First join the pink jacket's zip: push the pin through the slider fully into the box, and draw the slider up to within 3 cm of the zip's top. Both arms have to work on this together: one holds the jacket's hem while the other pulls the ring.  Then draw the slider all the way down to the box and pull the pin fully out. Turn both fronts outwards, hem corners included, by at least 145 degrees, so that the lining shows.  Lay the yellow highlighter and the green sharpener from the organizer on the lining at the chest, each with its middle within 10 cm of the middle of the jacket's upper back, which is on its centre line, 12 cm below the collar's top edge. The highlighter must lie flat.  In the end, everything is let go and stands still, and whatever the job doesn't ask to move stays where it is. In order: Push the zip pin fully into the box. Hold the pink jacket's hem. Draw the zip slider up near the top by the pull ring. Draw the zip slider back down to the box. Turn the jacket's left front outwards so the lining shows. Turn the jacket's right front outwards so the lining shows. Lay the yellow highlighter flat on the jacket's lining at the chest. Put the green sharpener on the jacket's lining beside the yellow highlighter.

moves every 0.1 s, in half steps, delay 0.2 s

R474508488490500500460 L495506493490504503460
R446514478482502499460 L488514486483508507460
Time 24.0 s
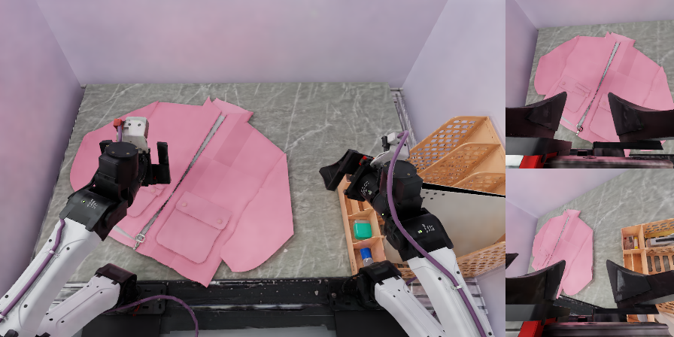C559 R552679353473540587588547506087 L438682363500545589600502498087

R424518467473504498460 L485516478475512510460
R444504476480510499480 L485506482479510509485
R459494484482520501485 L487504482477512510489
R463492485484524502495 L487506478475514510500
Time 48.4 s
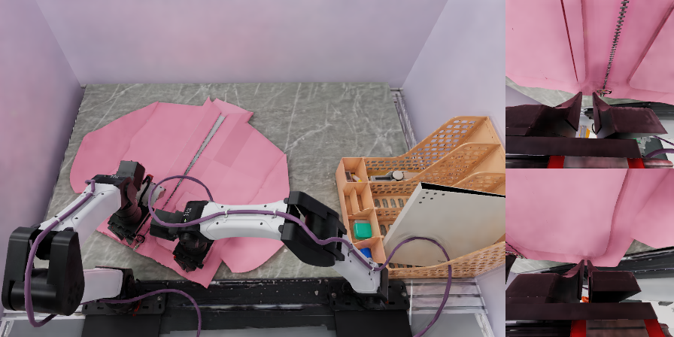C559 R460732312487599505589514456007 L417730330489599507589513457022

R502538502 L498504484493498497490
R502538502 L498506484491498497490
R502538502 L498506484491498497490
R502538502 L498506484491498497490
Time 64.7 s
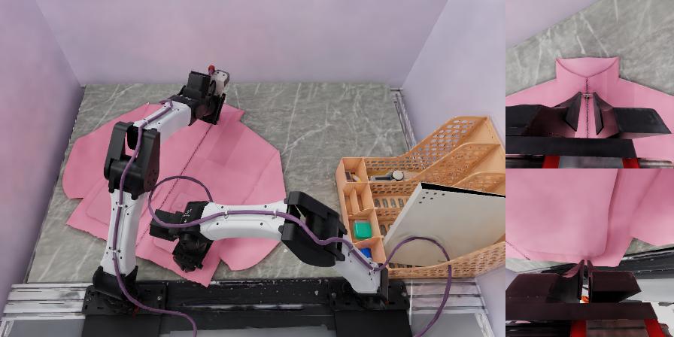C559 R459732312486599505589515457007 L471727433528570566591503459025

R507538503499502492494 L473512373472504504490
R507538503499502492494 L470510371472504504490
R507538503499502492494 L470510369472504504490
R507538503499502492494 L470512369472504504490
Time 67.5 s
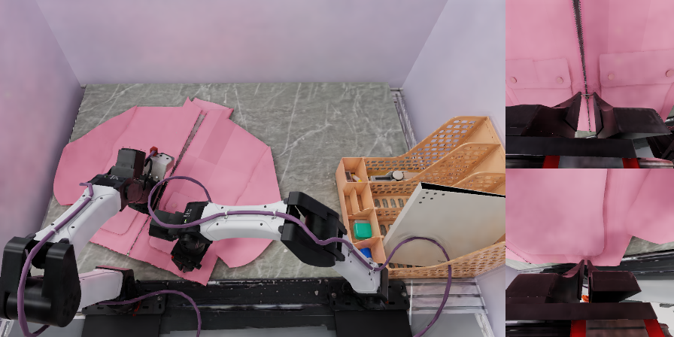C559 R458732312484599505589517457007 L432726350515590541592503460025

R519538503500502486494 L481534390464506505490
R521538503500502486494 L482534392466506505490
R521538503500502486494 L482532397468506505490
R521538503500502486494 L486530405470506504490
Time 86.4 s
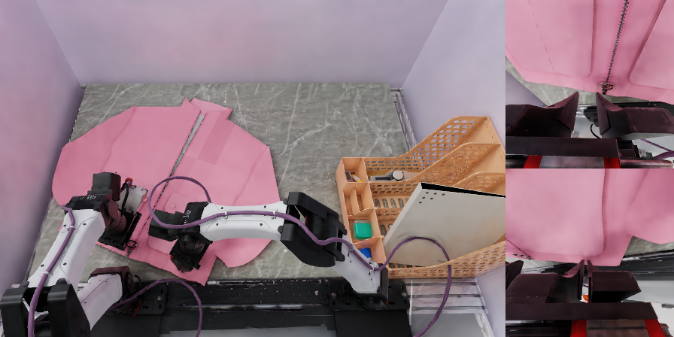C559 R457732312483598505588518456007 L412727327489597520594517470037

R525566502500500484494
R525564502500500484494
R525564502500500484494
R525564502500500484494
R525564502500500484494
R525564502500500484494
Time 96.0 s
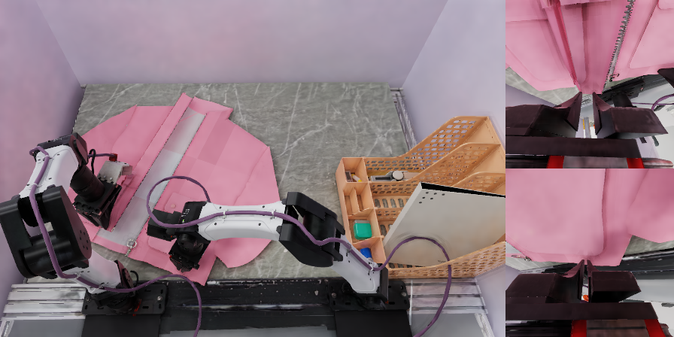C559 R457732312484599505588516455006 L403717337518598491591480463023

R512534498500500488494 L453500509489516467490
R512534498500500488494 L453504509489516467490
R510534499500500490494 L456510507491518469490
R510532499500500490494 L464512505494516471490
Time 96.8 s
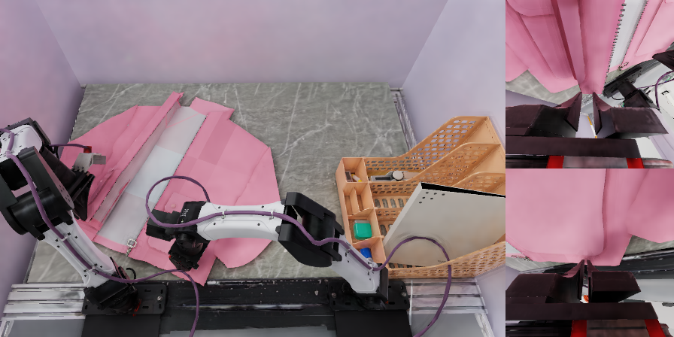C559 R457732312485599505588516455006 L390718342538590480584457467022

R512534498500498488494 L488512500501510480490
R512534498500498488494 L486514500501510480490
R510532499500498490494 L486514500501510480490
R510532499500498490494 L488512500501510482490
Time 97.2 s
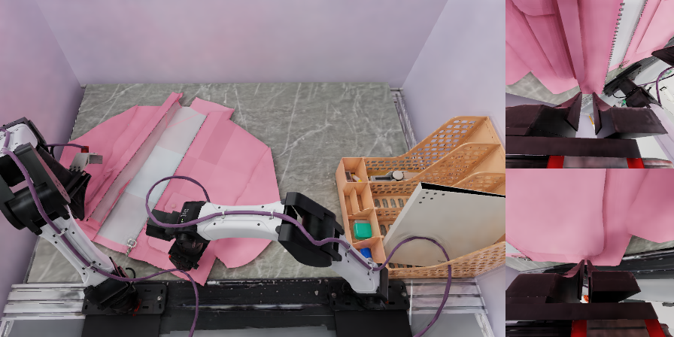C559 R457732312485599505588516455006 L388719343542588478582453467022

R510532499500498490494 L491508497502510484490
R510534499500498490494 L495506497504508487490
R510534499500498490494 L497502496504508489514
R512534498500498490494 L497502496505508491513
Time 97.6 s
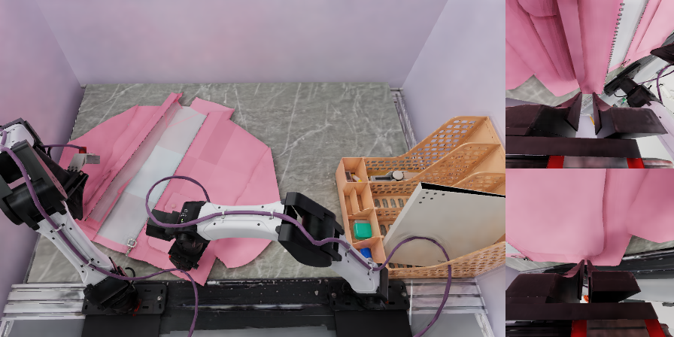C559 R457732312485599505588516455006 L387721343545586477580449468022

R512534498500498490494 L497502496505508491512
R512534498500498490494 L499502492503506491500
R512534498500498490494 L500502490499504492500
R512534498500498490494 L502502490497502492500
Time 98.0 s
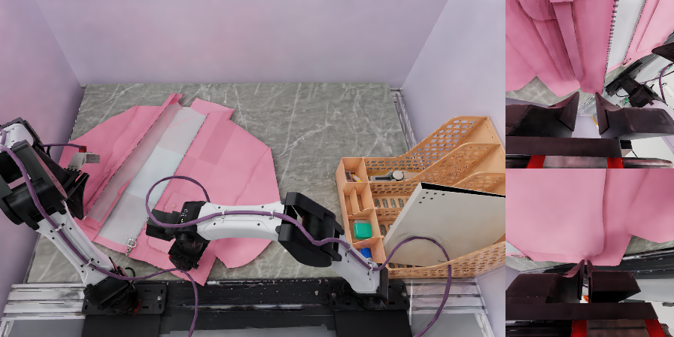C559 R457732312485599505588516455006 L386721344546586478578449463035

R512534498500498490494 L505502491495500495500
R512534498500498490494 L507500491495500495500
R512534498500498490494 L505496493
R512534498500498490494 L505496495
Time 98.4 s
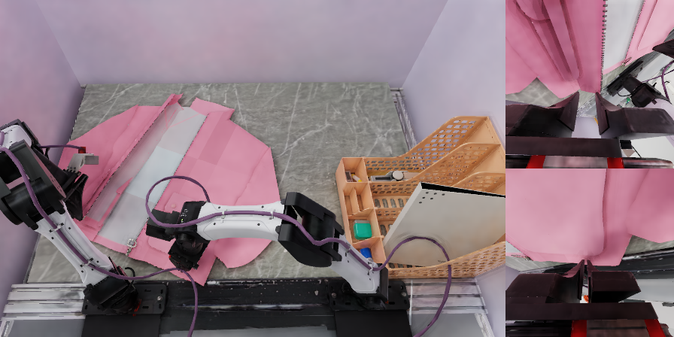C559 R457732312485599505588516455006 L386721343548585477576447462035

R512534498500498490494 L503498495
R512534498500498490494
R512534498500498490494
R512534498500498490494
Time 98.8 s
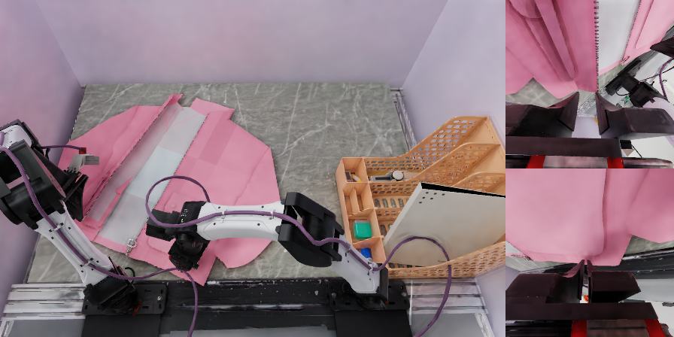C559 R457732312485599505588516455006 L386721343548584477576446463035

R512534498500498490494
R512534498500498490494
R512534498500498490494
R512534498500498490494
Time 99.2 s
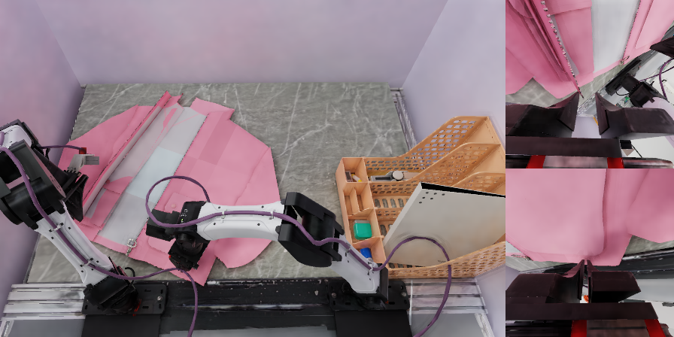C559 R457732312485599505588516455006 L386721343548584477576446463035

R512534498500498490494
R512534498500498490494
R508520499500498490515 L481478507503498508500
R504506499500498490515 L462456514506498515500
R500496500500498490514 L446440518509500521500
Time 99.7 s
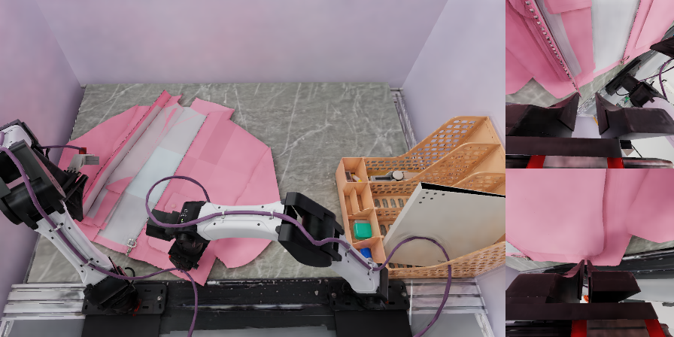C559 R457732312485599505588516455007 L386721343548584477576446463035

R498486500501498492500 L476430504511500531500
R500486500 L517430481512502537500
R500486500 L536438472509502535500
R500456500 L548454472513500534500
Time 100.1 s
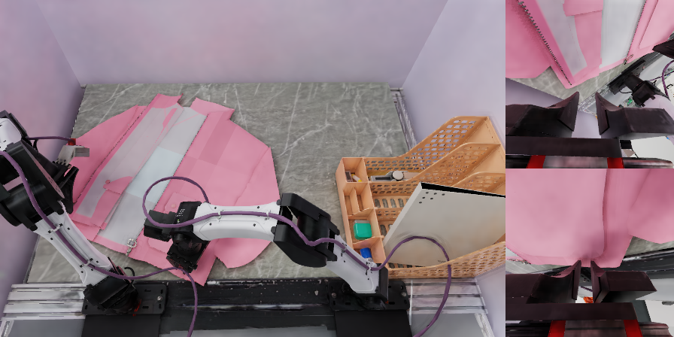C559 R456733312488599504588512454020 L382714344542589482581455462035

R502426502 L550480480513498530500
R503398504 L556506471508494527500
R501408504 L536508484508494523500
R524418513502494502500 L536508486510492525500
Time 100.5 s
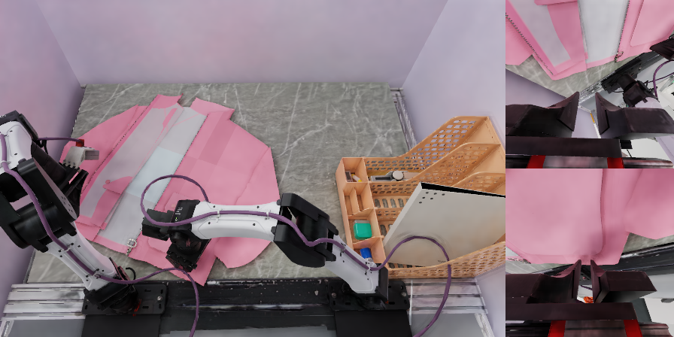C559 R456729312490599504588511454020 L392708337532594485585465461035

R548428521502490502500 L540512486512492525500
R561420529503488504500 L559520473512492525500
R551416529503486508500 L548512483512494523500
R555410540504486512500 L544512485513492522500
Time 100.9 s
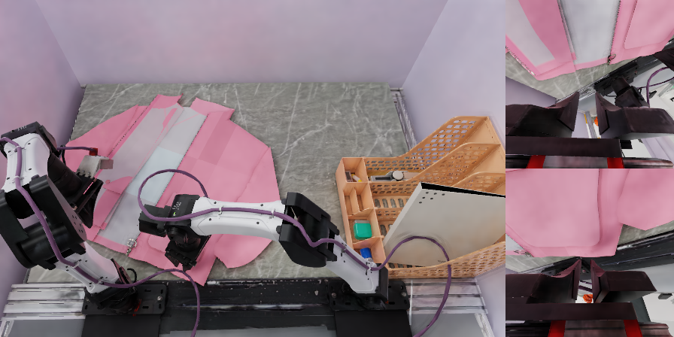C559 R461725311494600503589507456020 L402709332526596486588471462035

R565422543504482512500 L547516487513488522500
R582432544503478508500 L559524475512488523500
R561436539502480512500 L548518483511490521500
R555432540502480514500 L542518494517488520500
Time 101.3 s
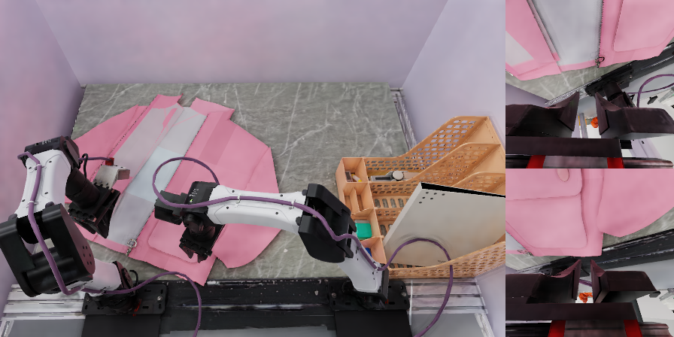C559 R471720317495600503591506459020 L411711326520597489590477463035

R558436538502478514500 L538526500521488517500
R569438542502476514500 L548534499523488517500
R553440532502478514500 L537526504522490513500
R552438539502478516500 L531530520530488510500
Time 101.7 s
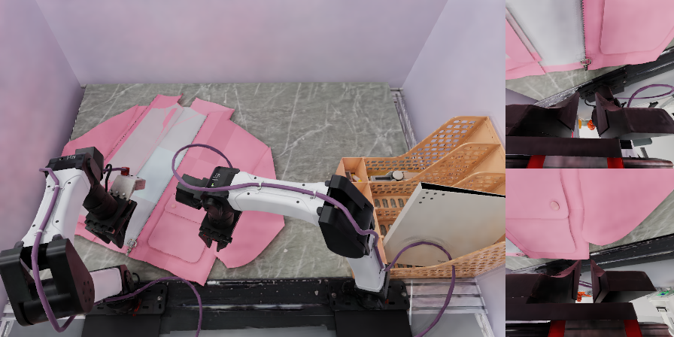C559 R482716322495600502593506464020 L420714321515599493592484464035

R556438536502476516500 L527536530535488507500
R572442538502474514500 L531548532541492504500
R557444532502478514500 L526536537539496504500
R560442535502478514500 L514526538531494503500
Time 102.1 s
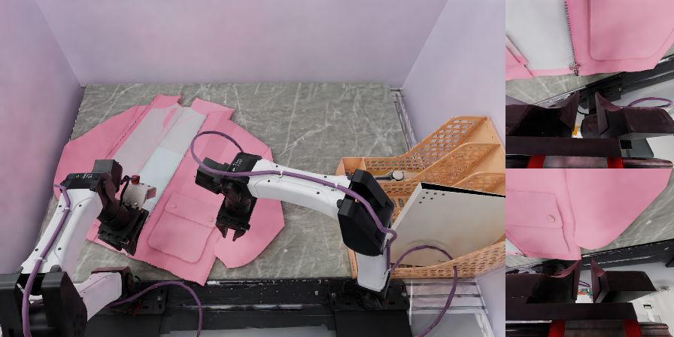C559 R492712329492600501595508470020 L426720318513599503593489464035

R564444533502476512500 L505520544523492505500
R578448533501474510500 L502524538517494506500
R566450524501478508500 L501522532515496506500
R571448526501476510500 L499522531515498506500
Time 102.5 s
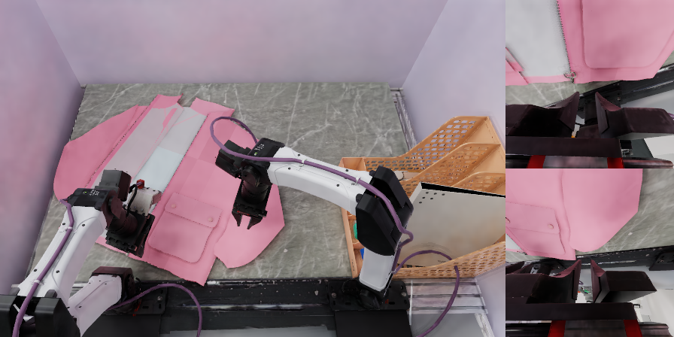C559 R500709335490599501596510475020 L428722320513599510594491466035

R573448525501474510500 L497520531515498504500
R583448528501472508500 L497524531515500504500
R570452524503478508500 L496520529515500504500
R570452524503476508500 L498514529515500504500
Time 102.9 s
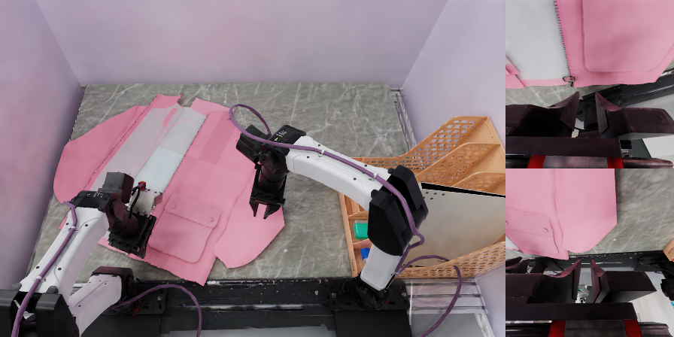C559 R510706340488599500597511480020 L428725320513599510594491466035

R572452521503474508500 L499508531515500504500
R581450526501472508500 L499504531515502504500
R568450524503478510500 L498504529515500504500
R569446526505476509500 L498504527513500504500
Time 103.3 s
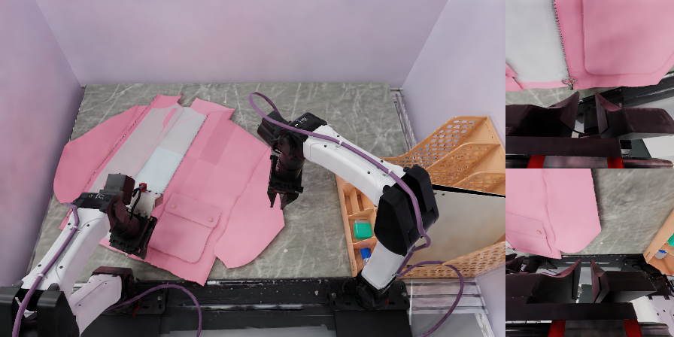C559 R521703345489599498598511486020 L428726320513599510594491466035

R565442529508474511500 L497504523511500504500
R572436536508472513500 L496504517509500503500
R559440531508476513500 L498502512507500503500
R564446533509478509500 L499500506
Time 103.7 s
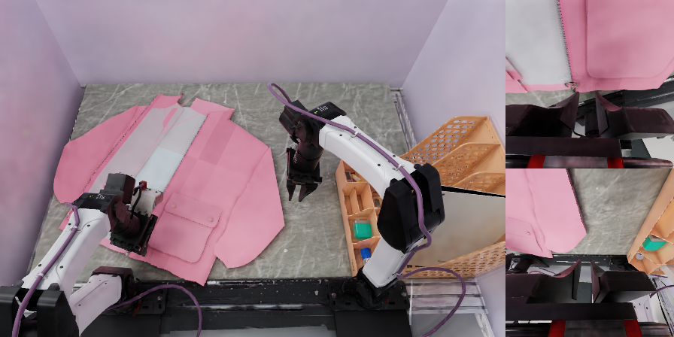C559 R532701350489599495599511491020 L428727323512598515594494466035

R566454533507476503500
R574458537506476499500
R562464535506482499500
R568474536505484491500
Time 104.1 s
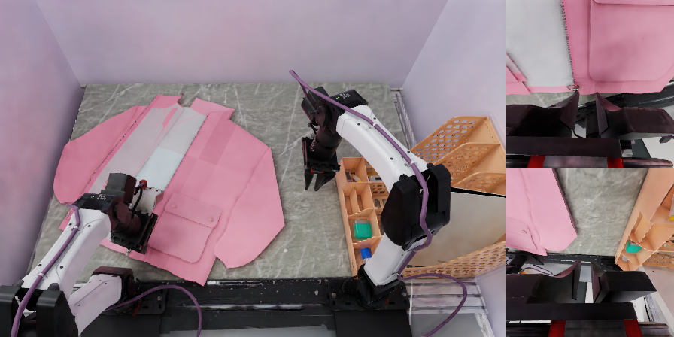C559 R541697356488599496599512497020 L428727324511598516594495466035

R572476536504486483500
R582476546505486477500
R571476540505490481500
R579480541505490477500
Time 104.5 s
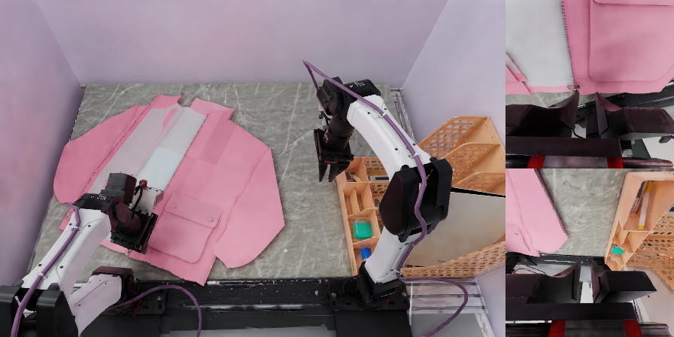C559 R550697362494600496600506500020 L428727324511598516594495466035

R581480540504490475500
R590478547506490473500
R575480539507492477500
R574488531505492479500
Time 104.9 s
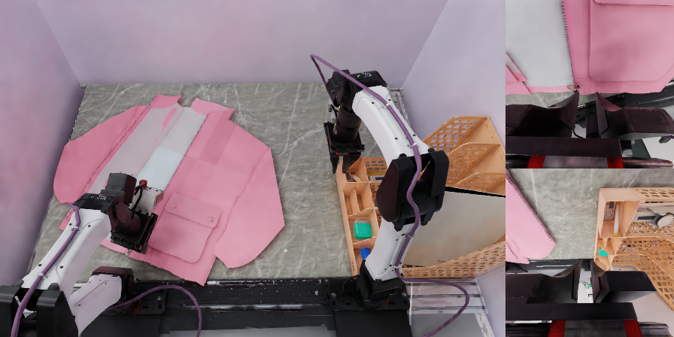C559 R560697368505600496600495501020 L428727324511598516594495466035

R563492527505492481500
R553492526506492485500
R540500524506492489500
R532506522507494495500
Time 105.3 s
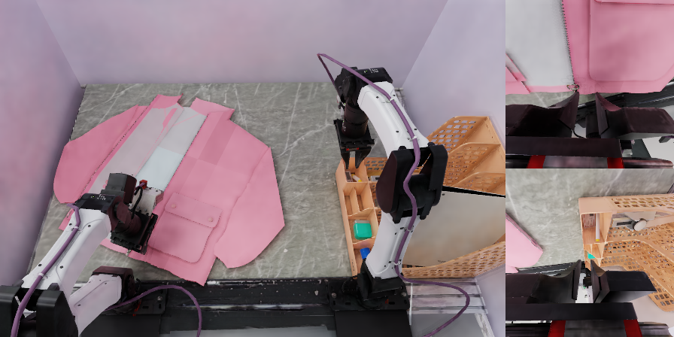C559 R569699371515599495599485502020 L428727323511598516594495466035

R527508518508494497500
R522512513506494499500
R518508513506494499500
R516506514508494499500
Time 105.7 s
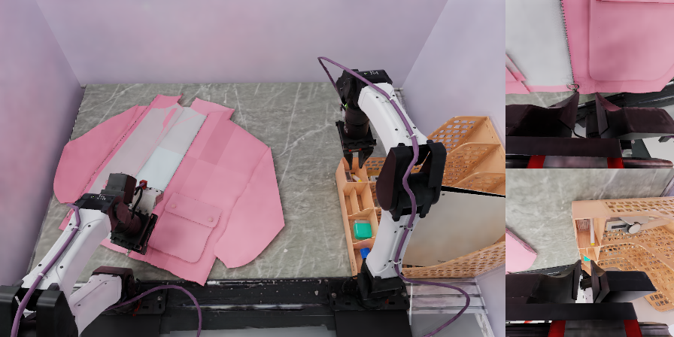C559 R571703372517598494599483503020 L428727323511598515594495466035

R516504514508496499500
R518506511508496499500
R516498512508496499500
R516492512508496501500
